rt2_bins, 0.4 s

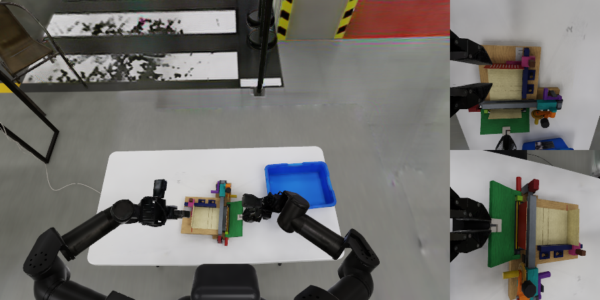R 407 -95 88, 1 49 -87, 100 -3 -1, 16. L 390 177 166, 20 -37 -91, -4 -93 37, 32. Camera 55 -30 1339, 49 2 -87, 1 -100 -2

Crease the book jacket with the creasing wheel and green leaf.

0 128 121 107 152 127 128 235 128 128 128 128 128 128 175
